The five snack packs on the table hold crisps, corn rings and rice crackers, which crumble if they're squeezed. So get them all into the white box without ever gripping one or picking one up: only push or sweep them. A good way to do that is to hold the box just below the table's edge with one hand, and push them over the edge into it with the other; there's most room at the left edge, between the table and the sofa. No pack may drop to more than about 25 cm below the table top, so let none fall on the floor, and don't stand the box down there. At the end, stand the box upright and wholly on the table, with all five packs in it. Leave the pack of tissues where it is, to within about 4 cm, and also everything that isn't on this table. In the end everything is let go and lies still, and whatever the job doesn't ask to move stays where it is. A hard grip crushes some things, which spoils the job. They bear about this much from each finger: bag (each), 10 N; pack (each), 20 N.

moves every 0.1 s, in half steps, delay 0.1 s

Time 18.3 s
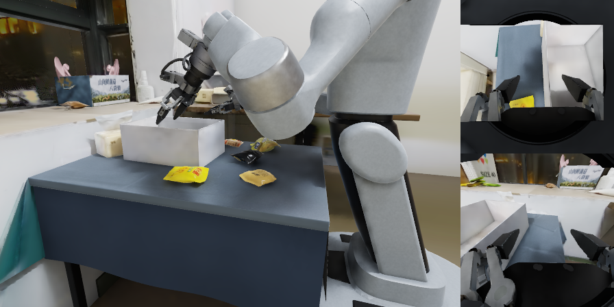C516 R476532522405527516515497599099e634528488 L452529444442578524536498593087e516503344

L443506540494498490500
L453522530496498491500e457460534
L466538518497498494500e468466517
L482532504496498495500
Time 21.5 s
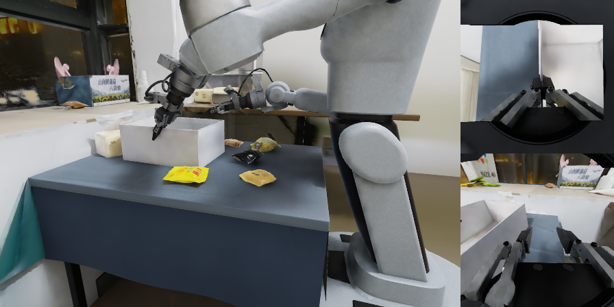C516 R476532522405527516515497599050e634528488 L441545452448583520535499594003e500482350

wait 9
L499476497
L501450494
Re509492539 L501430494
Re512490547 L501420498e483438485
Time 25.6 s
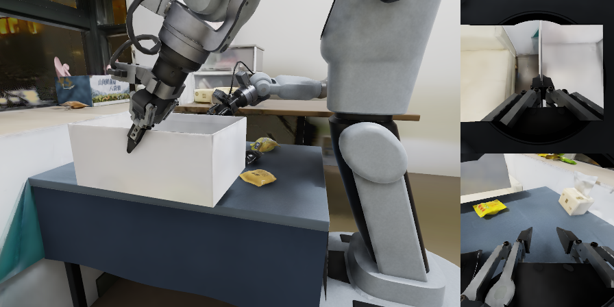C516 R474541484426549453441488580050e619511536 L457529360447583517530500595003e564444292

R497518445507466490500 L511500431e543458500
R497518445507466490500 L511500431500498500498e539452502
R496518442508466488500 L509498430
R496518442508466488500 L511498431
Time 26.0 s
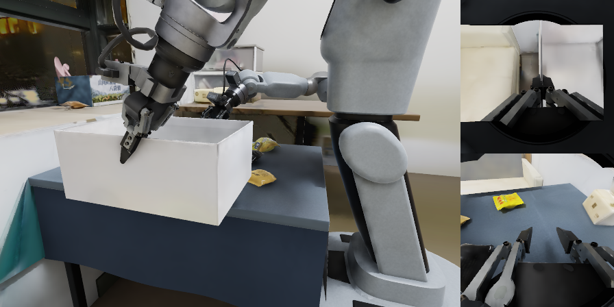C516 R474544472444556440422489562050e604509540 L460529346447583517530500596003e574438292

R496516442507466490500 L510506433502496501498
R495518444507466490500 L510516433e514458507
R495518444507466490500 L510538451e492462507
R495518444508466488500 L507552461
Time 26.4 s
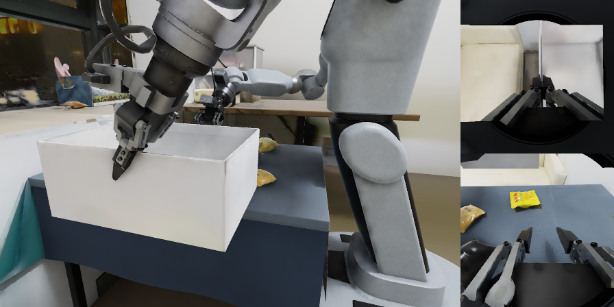C516 R474547460464563431409492540050e587506539 L462532333446583516528499596003e578432293

R496520442506466488500 L506566485
R495518441506466489500 L503570499
R494530445506474492500 L500572504
R494538447505482494500e440486469 L501570503
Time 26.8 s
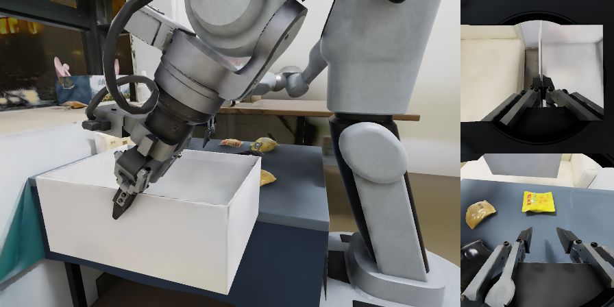C516 R474550447486568428401498517050e570503534 L463544329446583516528500596003e573432293

R500544453503492495500e464496474 L501570503
R499546459 L500570504
R501530476 L500572504e452522502
R504514488 L501570503e453524503
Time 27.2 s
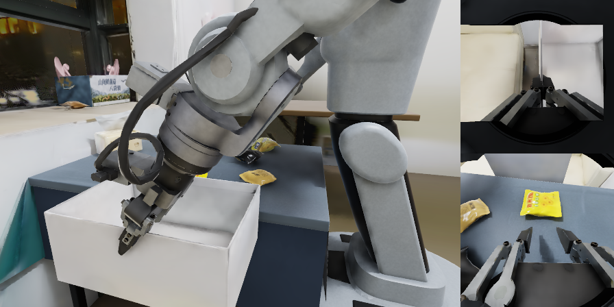C516 R473558438492569429401500511050e563503529 L463559330446583516528500596003e566436292

L499542502
L500534504
L498536508
Re496490507 L503544513
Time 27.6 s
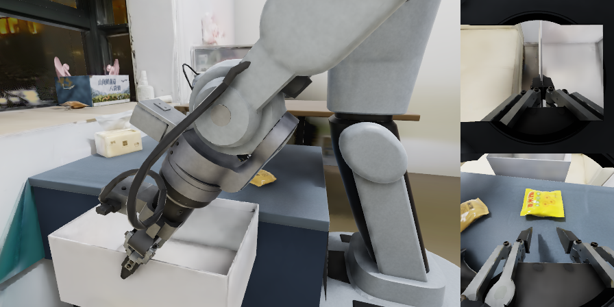C516 R473559438492570429401500511050e562503528 L463568330446583516528500596003e560440293

Re495490509 L501528507
R500502504 L499520506
L500518509
L501518512
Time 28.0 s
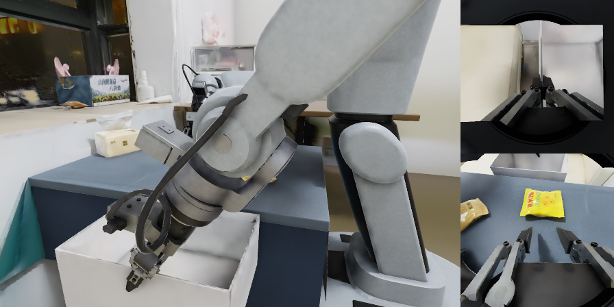C516 R473559437492570429401500511050e562502528 L463573330446583516527500596003e557443293

L500516509
L501516507
L500516509
L500516509
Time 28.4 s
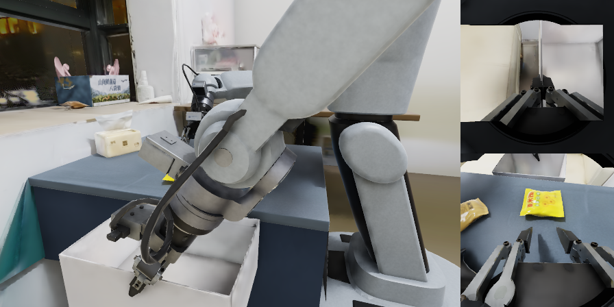C516 R473559438492570429401500511050e562502529 L464577332446583516528500596003e555445294

L498510508
L499504506
L498500504
L499500506
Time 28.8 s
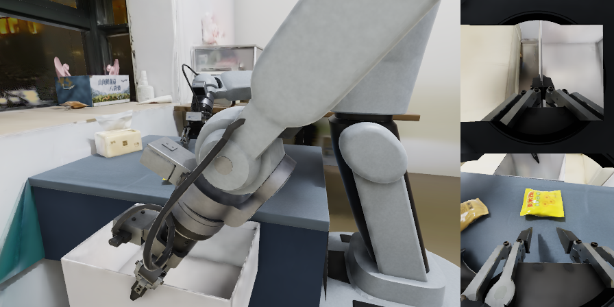C516 R473559438492570429401500511050e562502529 L464579332446583516528500596003e554446294

L499500506
L499500506
L499500506
L498500504
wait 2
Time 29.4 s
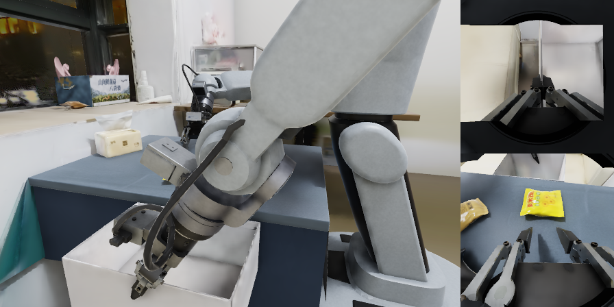C516 R473559438492570429401500512050e562502529 L464579333446583516528499596003e554446294

hold
R501504498
R500510496
R501512494
R503514490
R503514490
R502512492
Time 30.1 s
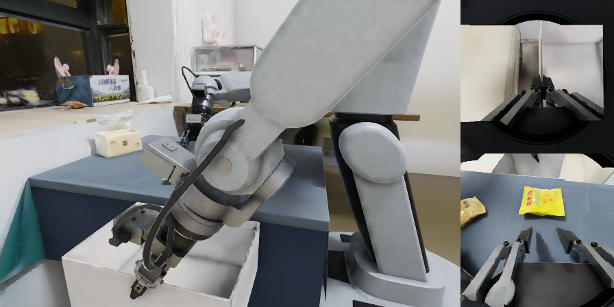C516 R473561437491570429401500512050e562503528 L464579333446583516528499596003e554446294

R502514492
R501514489
R503514490
R503512490
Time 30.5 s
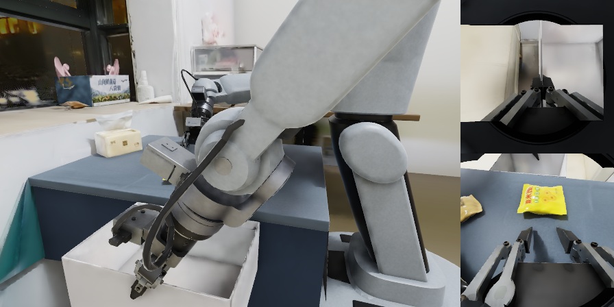C516 R473563436492570429401500512050e562503527 L464579333446583516528499596003e554446294

R503514490
R503512490
R503514490
R500500500
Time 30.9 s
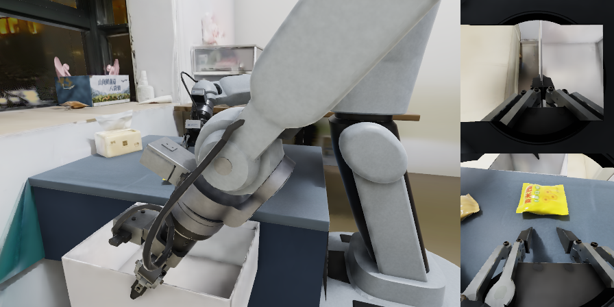C516 R473564435491569428401500512050e561504526 L464579333446583516528499596003e554446294

R500500500
hold
hold
hold
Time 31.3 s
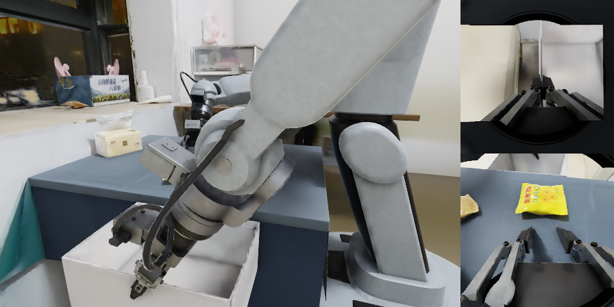C516 R472564435491569428401500512050e561504526 L464579333446583516528499596003e554446294

hold
R501494494
R502488492
R502490474
R501494460
R500496444
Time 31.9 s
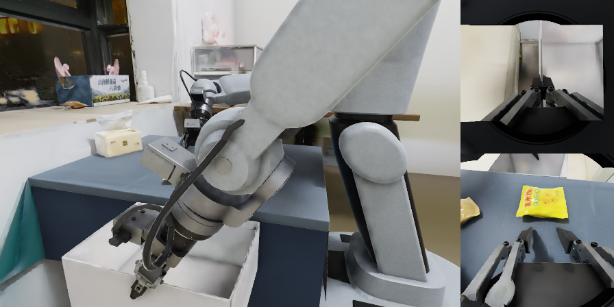C516 R473563433492570429401500512050e560504525 L464579333446583516528499596003e554446294

R501498442
R498498434
R494500429
R494500425
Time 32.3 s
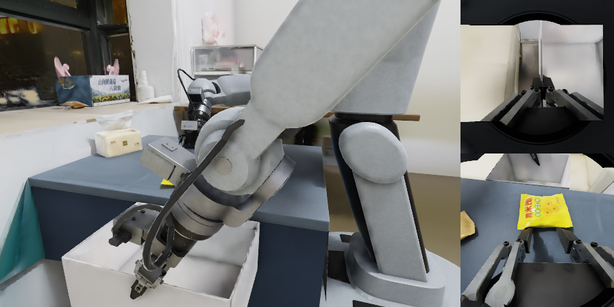C516 R472563421492570429401500512050e557505519 L464579333446583516528499596003e554446294

R492500428
R491498430502500501500
R491498430
R492498428e470490462
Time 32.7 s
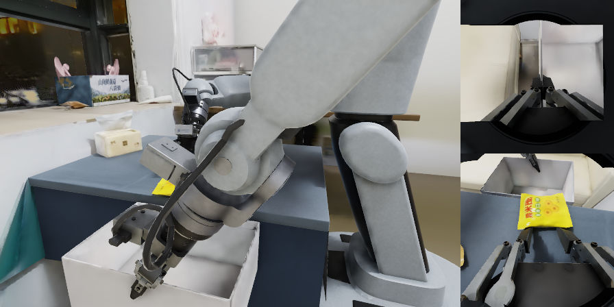C516 R471563406492570429401500512050e552506510 L464579333446583516528499596003e554446294

R491500430e468486461
R492502433
R491500430
R507490452502504501500
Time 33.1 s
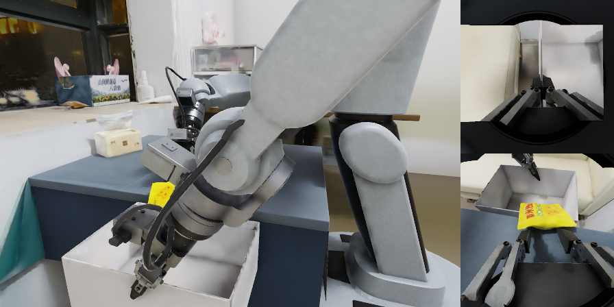C516 R469563392492570429401500511050e547505502 L464579333446583516528499596003e554446294

R519480476502508501500
R537468506500508500500e519504546
R543458525497510501500e527502566
R548458538499510502500
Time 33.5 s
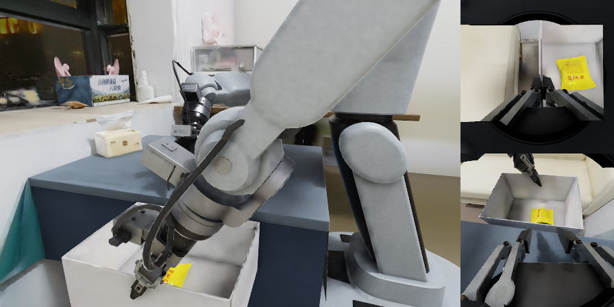C516 R473560388489571430401501516050e548506502 L464579333446583516528499596003e554446294

R554458530499510502500
R555460528496510503500
R556464531496512503500e498430605
R559482542501512503500e495420605
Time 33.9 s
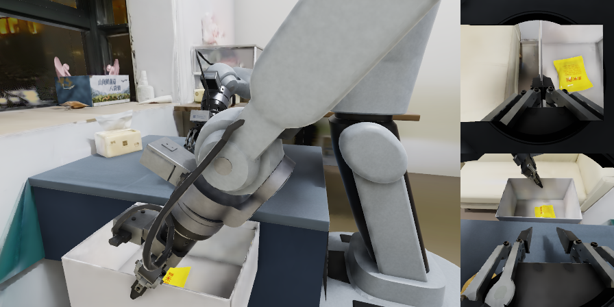C516 R483552396481570431404501527050e556505517 L464579333446583516528499596003e554446294

R563492544504510502500
R567498539500510500500
R563496539499512502500
R566498538500514500500e546480555
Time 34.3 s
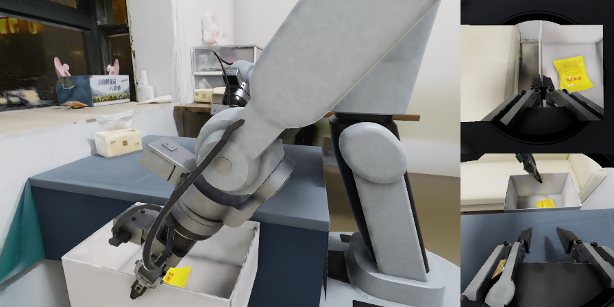C516 R493550406474570434407499536050e559495534 L464579333446583516528499596003e554446294

R569498536498514499500e548482552
R567496537498512499500
R566498538498514499500
R564498538498514499500
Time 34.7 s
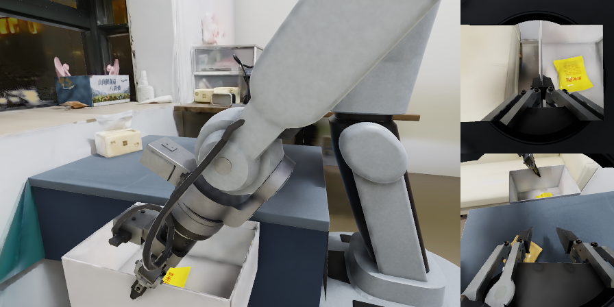C516 R505550414466570437411499546050e570492544 L464579333446583516528499596003e554446294

R564496538498514499500e550474542
R561494538497514501500e543464543
R564496538500514500500
R566500538498514499500
